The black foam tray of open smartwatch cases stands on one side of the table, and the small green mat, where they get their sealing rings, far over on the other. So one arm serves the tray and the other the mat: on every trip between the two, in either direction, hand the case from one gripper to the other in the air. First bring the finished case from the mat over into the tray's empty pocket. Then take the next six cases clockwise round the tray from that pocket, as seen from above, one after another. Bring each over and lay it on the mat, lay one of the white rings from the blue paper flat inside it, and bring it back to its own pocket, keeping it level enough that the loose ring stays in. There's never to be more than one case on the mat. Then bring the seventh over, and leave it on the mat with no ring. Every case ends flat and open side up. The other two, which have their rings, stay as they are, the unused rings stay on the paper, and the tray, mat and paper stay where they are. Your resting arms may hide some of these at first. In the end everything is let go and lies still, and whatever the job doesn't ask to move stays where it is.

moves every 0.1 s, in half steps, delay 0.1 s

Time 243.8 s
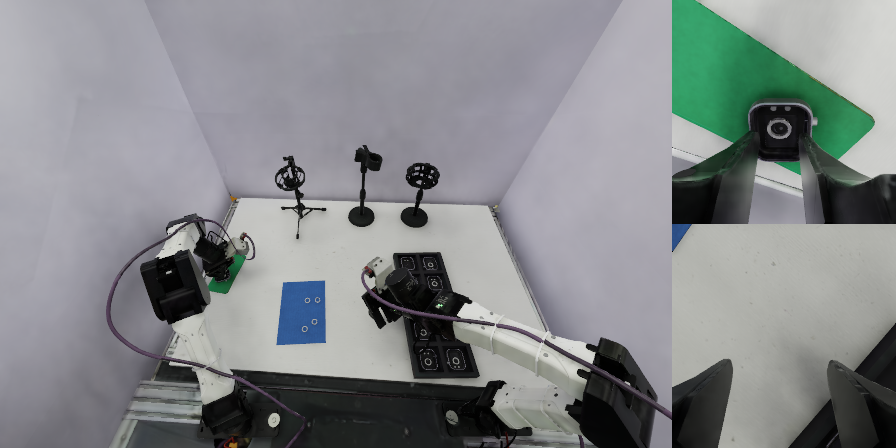C548 R524679334456572554578500563063 L396702375529595511537500407024

L500482496
L500452500502498502500
L498442504
L495436511506500503500
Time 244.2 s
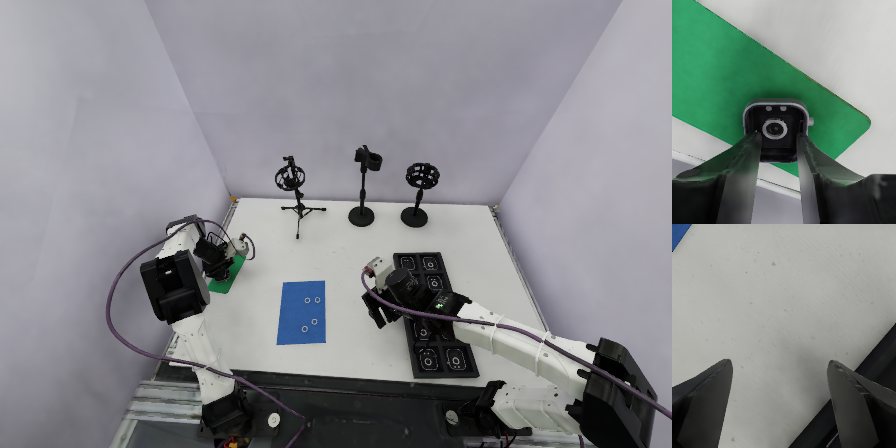C548 R524679334456572554578500563063 L396701375529595511538499407024

L470438501488490547540
L444446485470480589540
L481466492467492592534
L535482509469508575507
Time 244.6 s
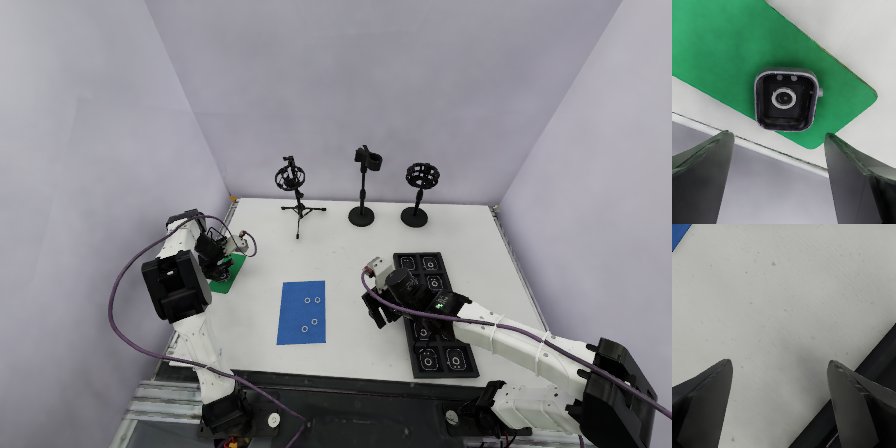C548 R524679334456572554578500563063 L392697375505600504543501410064

L538506514482510546500
L511530513491504529500
L486540499492500519500
L475542490491498515500
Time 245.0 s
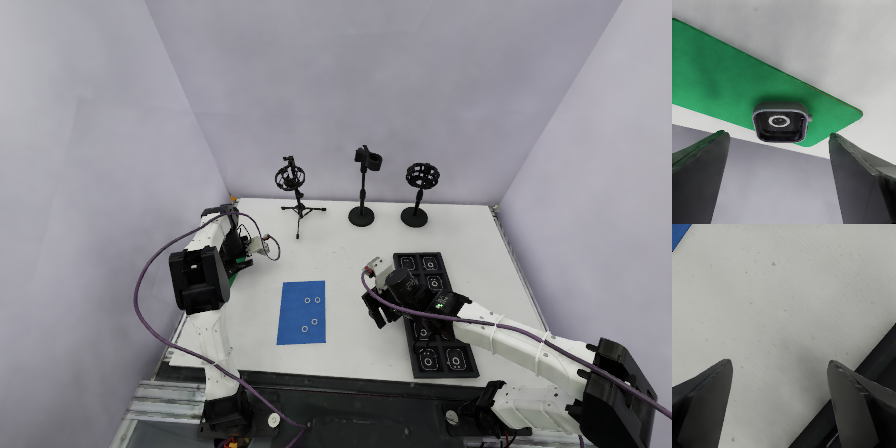C548 R524679334456572554578500563063 L400700377491600497537501407068

L481534490491500511500
L487522489493500509500
L487510493495500509500
L487504495497500508500
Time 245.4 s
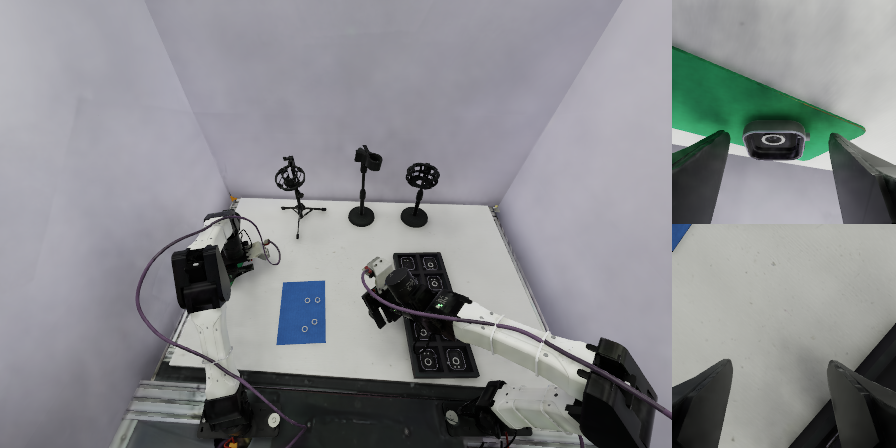C548 R524679334456572554578500563063 L400704376490599494538498407068

L486500497497500508500
L486500497497500508500
L486500497497502508500
L488500497497502508500
L490500497497502508500
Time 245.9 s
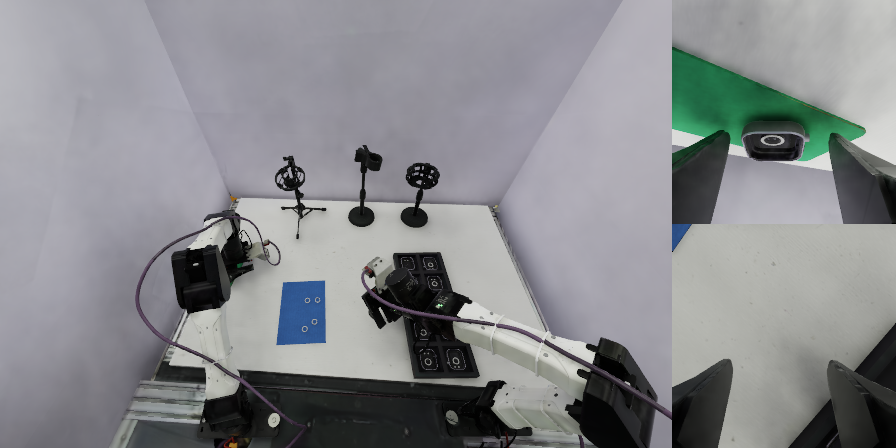C548 R524679334456572554578500563063 L399704376489599494538499408068

L492502497497502506500
L496502498
hold
hold
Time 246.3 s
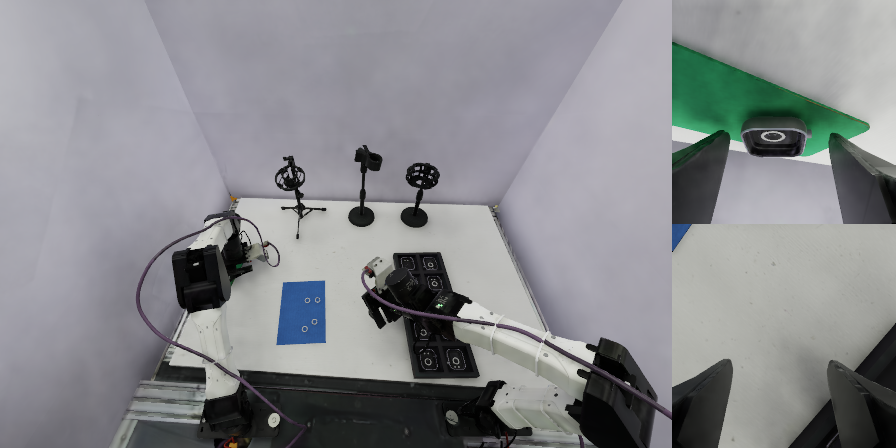C548 R524679334456572554578500563063 L398705375486599493538499408068

L502498502
L502498504
L502498504
L502498504
L502498504
L502498504
L502498504
L502498504
L502498504
L502498504
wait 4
L498498504502500500485
L499498506502500500485
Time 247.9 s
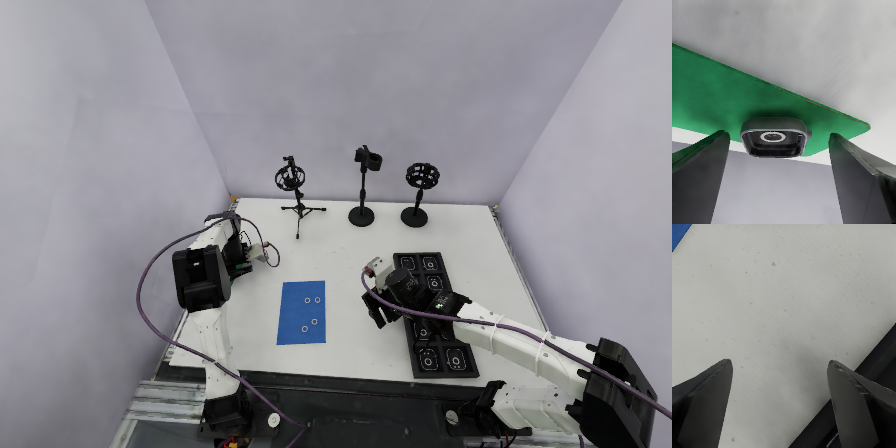C548 R524679334456572554578500563063 L397705375485599493538499408065

L498498504502500500460
L500500502500500500460
L500502500500500500460
L500502498498500500460
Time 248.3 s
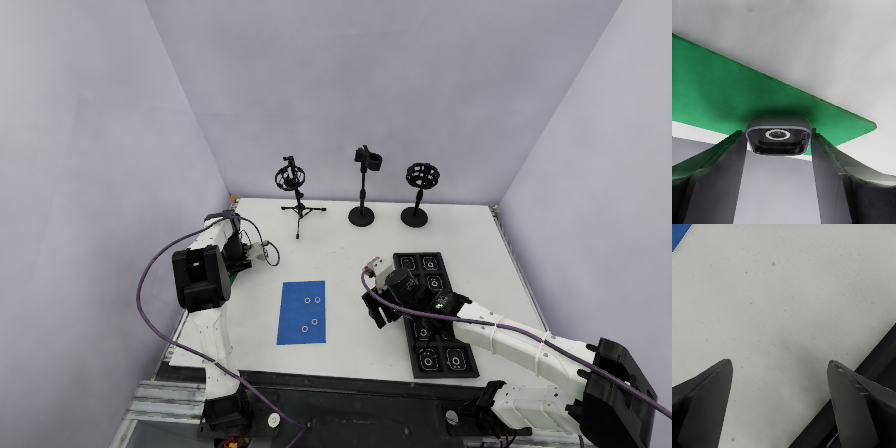C548 R524679334456572554578500563063 L397704376485599494538500408043

L500502498498500500460
L500502498498500500460
L502474496
L501444494
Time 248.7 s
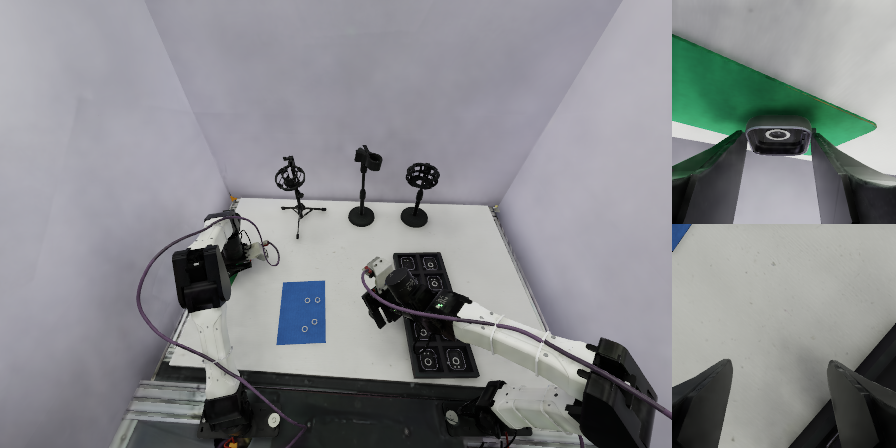C548 R524679334456572554578500563063 L397704376485599494538500408043

L517426484498478498490
L531418471496456498490
L578438454496426498490
L623464442494406497490
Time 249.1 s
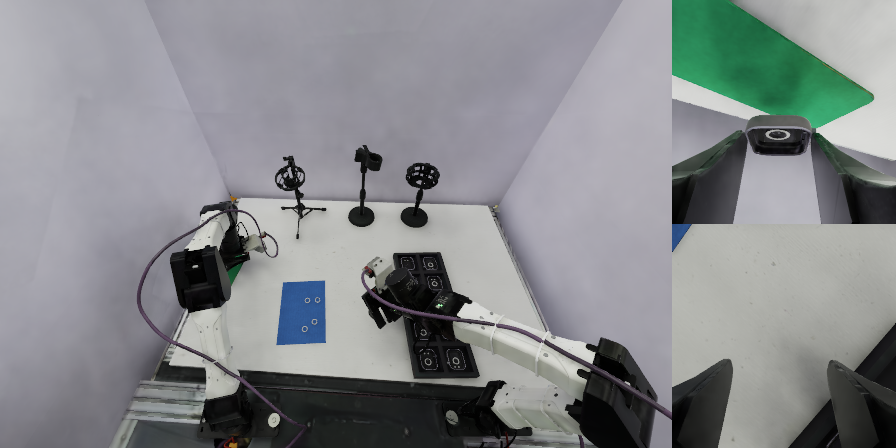C548 R524679334456572554578500563063 L398693378485599496550504413043

L662492432491394495490
L678498433491390495490
L671500437493384495490
L659502439492382497490
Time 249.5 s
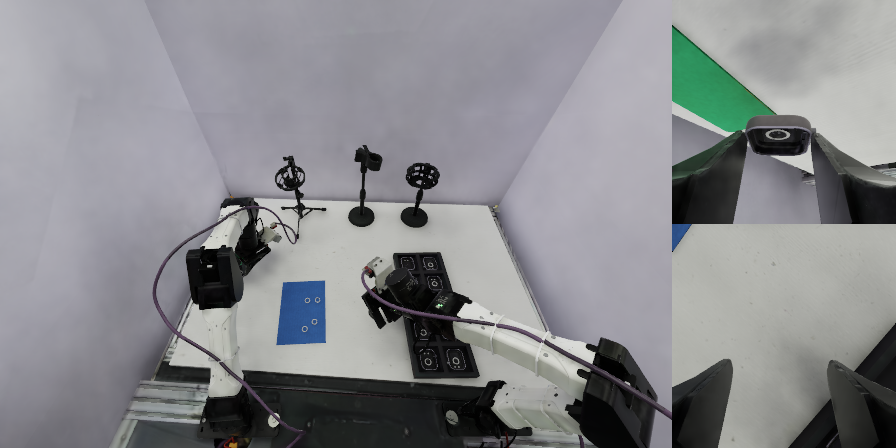C548 R524679334456572554578500563063 L422693372490599489581502442043

L651498443494380497490
L648492450496380496490
R485500507502504502500 L650488452496380496490
R467498515502508504500 L653478457498382496490
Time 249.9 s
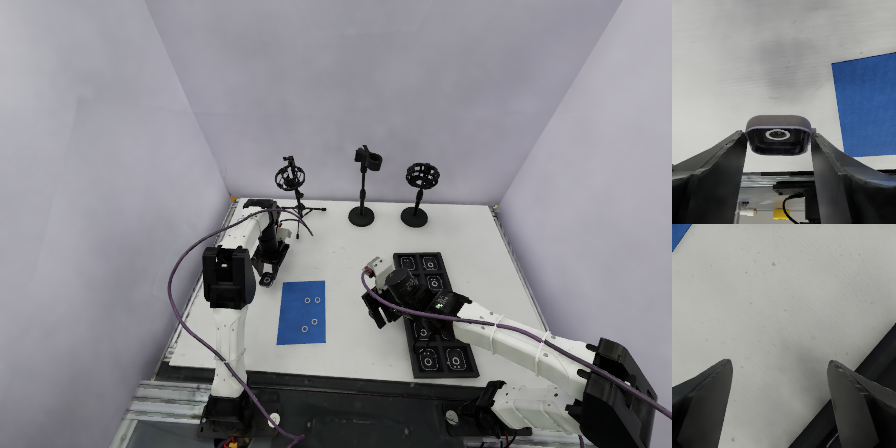C548 R524679334456572554578500563063 L443695366497599483599501488043

R440502520502508504500 L655466463502382496490
R416500524502506504500 L660458471508382495490
R410496521504504504500 L666454470508384495490
R415496518504502504500 L670454470508386497490
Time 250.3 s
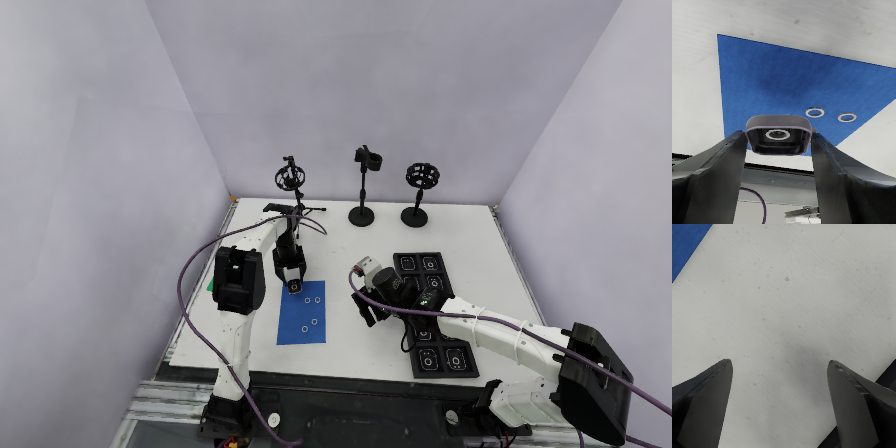C548 R514682336457573553578500563063 L465694360504598483593503537043

R433494514 L662460466506410495490
R443492513504502504500 L649466462504432496490
R454496519504502504500 L618470457504462496490
R460500526504502504500 L592472453504484496490
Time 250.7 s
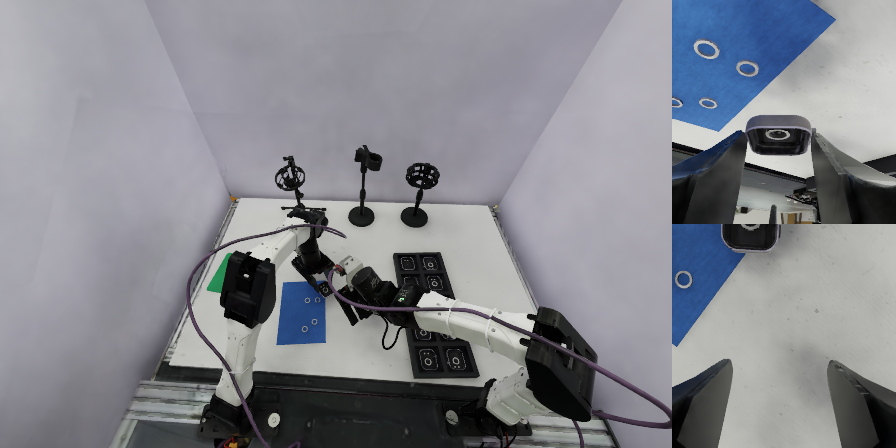C548 R505682338456573552577501564063 L489692355508599487578502563043

R467506529 L558474454502496496490
R473510531 L536472456502502496490
R477508528 L517472468
R480506526 L508474479501496494490
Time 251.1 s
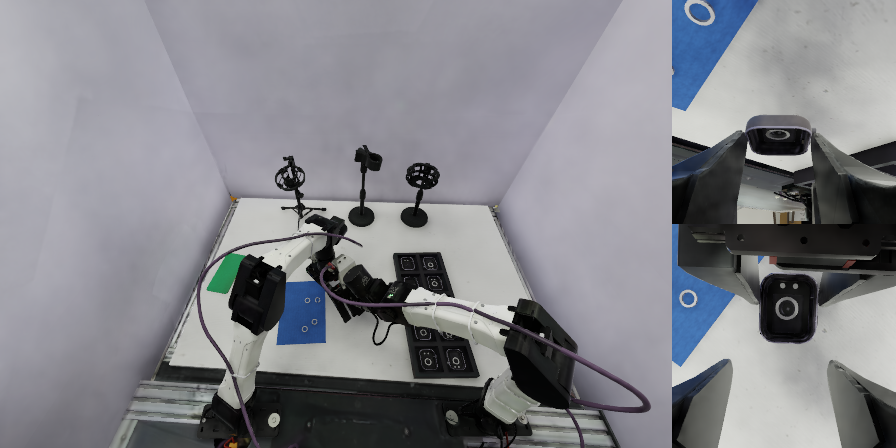C548 R501685340456573552577501564063 L496692349507599486579503561043

R484500520504502502500 L505474487503494494490
R488498517 L505476489503494494490
R491494515 L503474490504496496490
R493494513 L505474489504496496490
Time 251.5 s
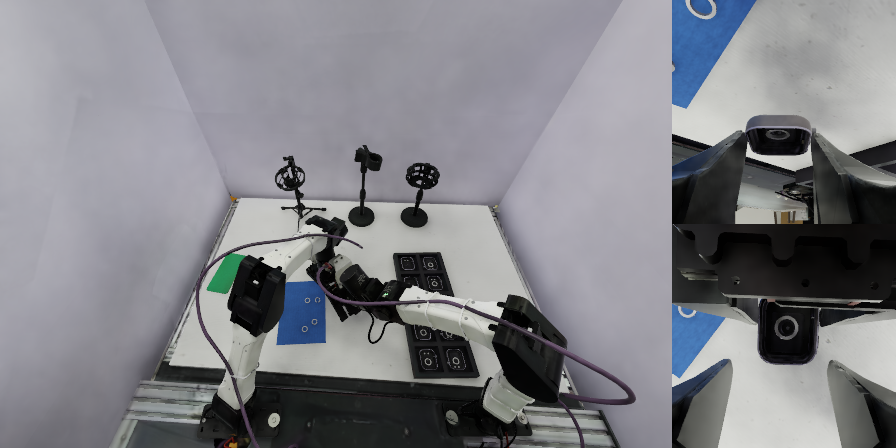C548 R500686342455573552577501564063 L496692348507599486579503562043

R495494513 L505476491504496496490
R495494511 L503484494
R495494511 L503496494
R497494510 L502506496
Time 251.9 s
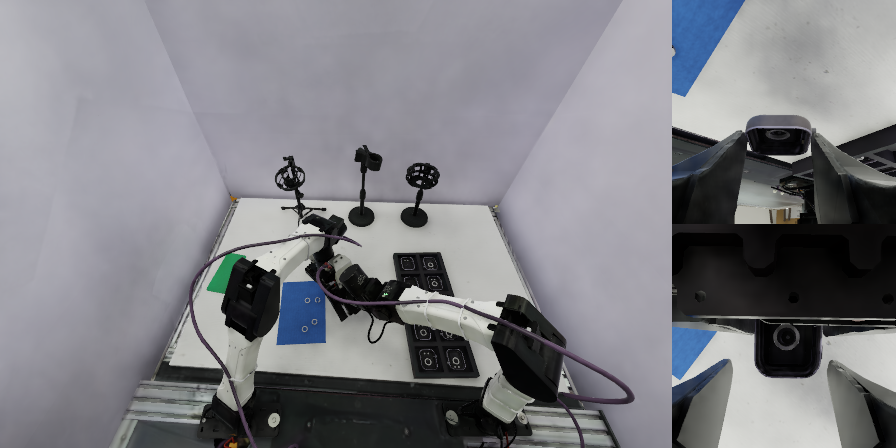C548 R499686342455573552577501564063 L496687348510599489577499563043

R497494510 L500508498
R499496508 L500506500
R501498506 L498506500
R502500504 L498506502
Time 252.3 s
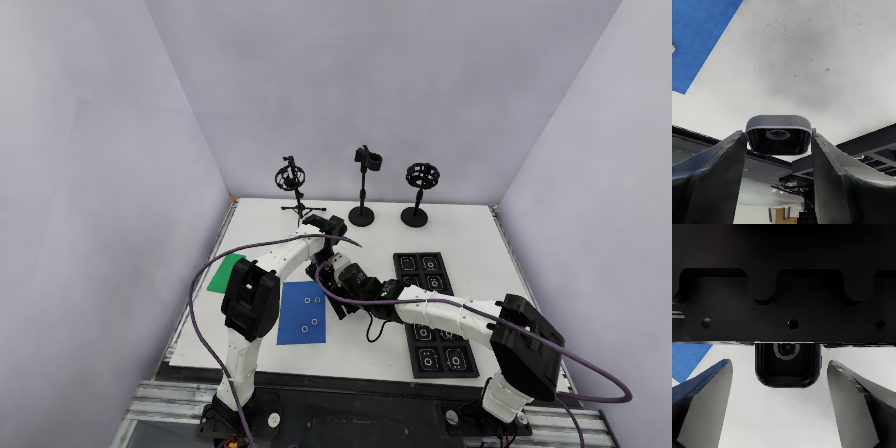C548 R498686343455572553577501564063 L497688347510599489577500563043

R504500502 L498506502
L498506502
L498506500
L498504502
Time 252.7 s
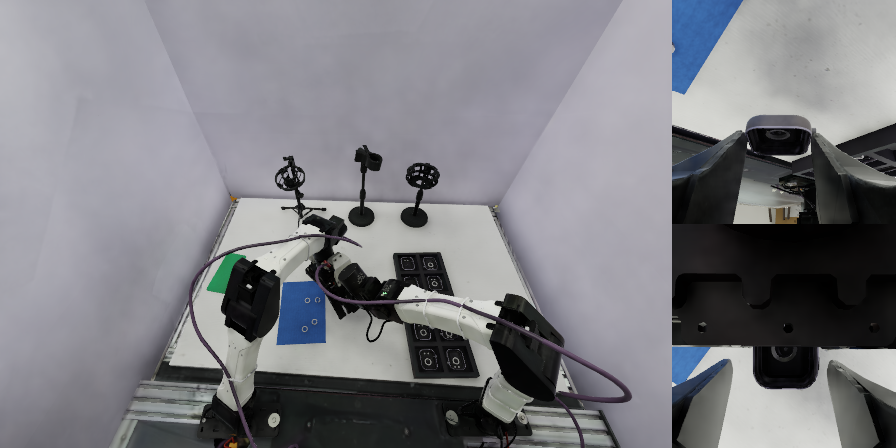C548 R499686343455571554577500563063 L497688347510599488577500563043

L498504500
L498506500
L498504502
L498504502
L498504500
L500504500
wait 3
R500500500498500498460
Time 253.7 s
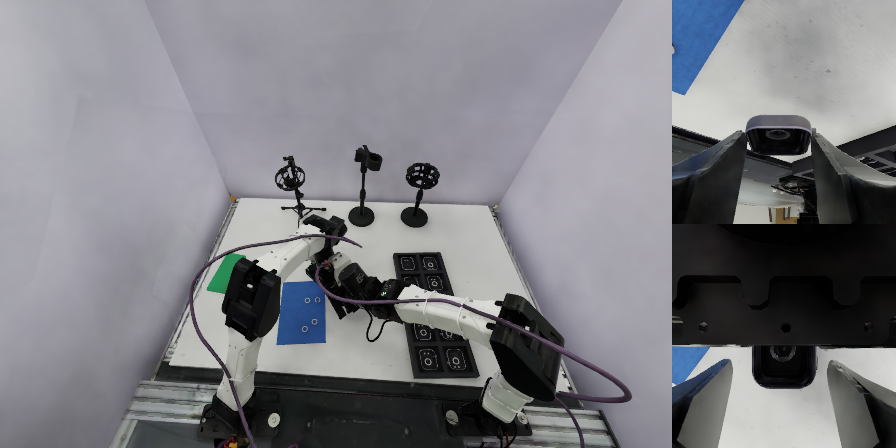C548 R499686343455571554577500563063 L497688347509599488577500563043

R502500500498500498460
R500500500498500498460
R498500498498500500460
R498500498498500500460
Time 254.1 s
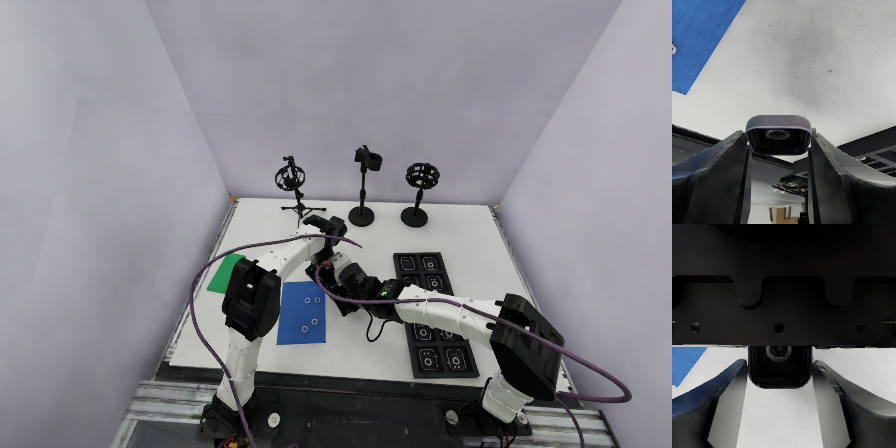C548 R499686343456572554577499563043 L496688347509599488577501563043

R498500498498500500460
L498500502500500500528
L498500502500500500528
L498498502500500500526
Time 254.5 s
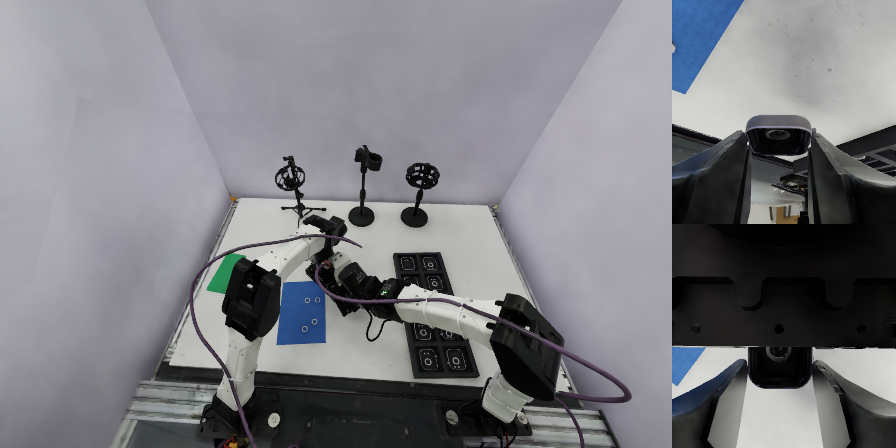C548 R499685343456572554577499563043 L497688347509599487577501563068

hold
R515502485500504502490 L488480503498506502500
R533502471500508502490 L475462508494510503500
R585502466498524500490 L444458521498512500500
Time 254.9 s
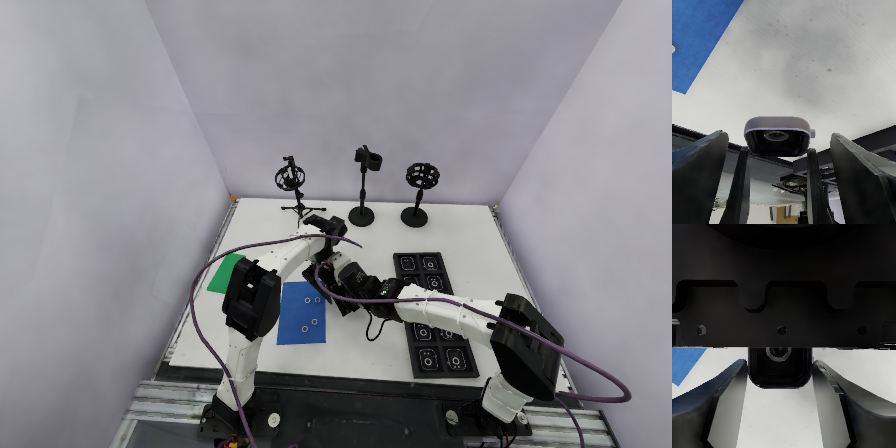C548 R500686342457573553578500563043 L497687347509599487578501562070

R631494465500540498490 L409464531502512498500
R669476482504562498490 L386478523500506500500
R692474496504578498490 L385482513500502500500
R695482501504582496490 L407480499500500500500
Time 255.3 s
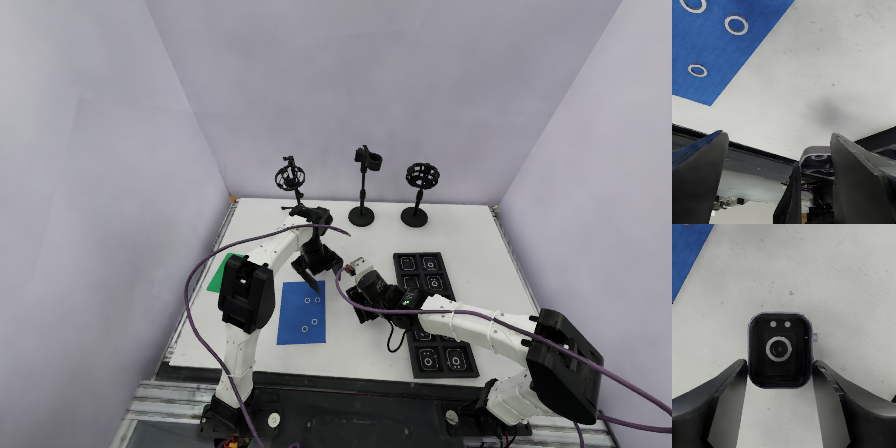C548 R520684339469573560589501546043 L484686354510599486579501562070

R691492498501580494490 L429472493502496500500
R663496499502568496490 L457466494
R641496503504556498490 L475470492
R605510508506540499490 L485474493
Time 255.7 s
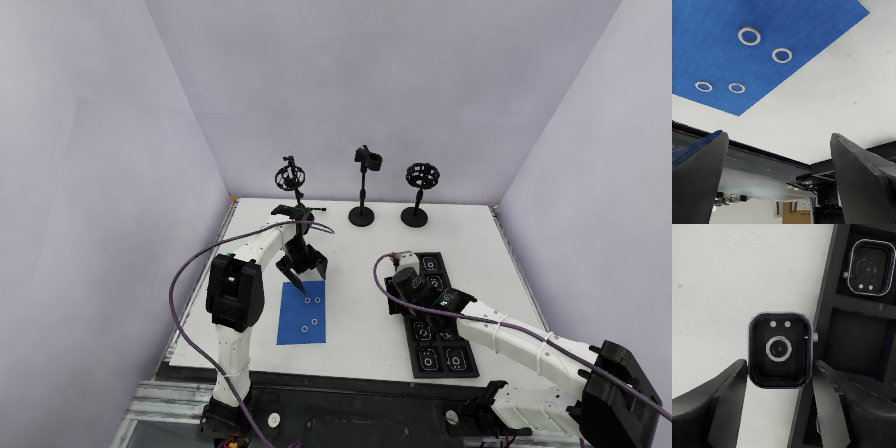C548 R544681341491572569599501512043 L476686354510598486577501564070

R581524510508530501490 L489476491
R553538507506516499490 L489476491
R535540509506508499490 L489476491
R523532508506504499490 L489478493
